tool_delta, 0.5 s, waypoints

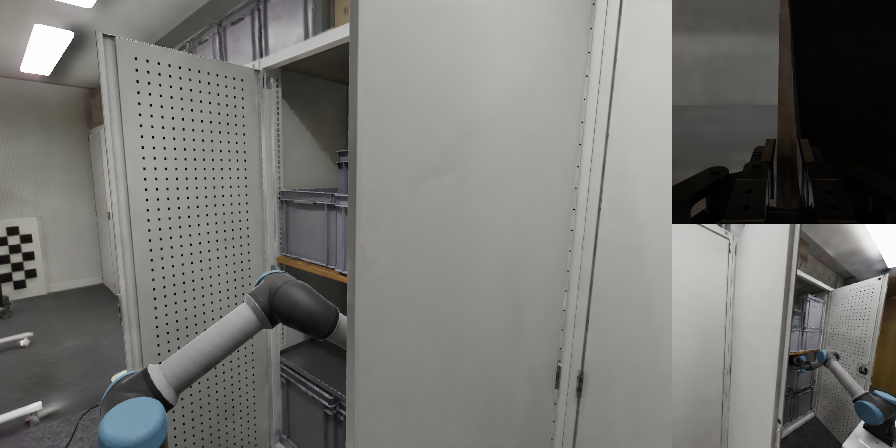R 315 597 1290, 63 48 62, 70 0 -71, 13. Camera 728, 0 14 99, 100 0 0

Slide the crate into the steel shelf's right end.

R506538511499501500487
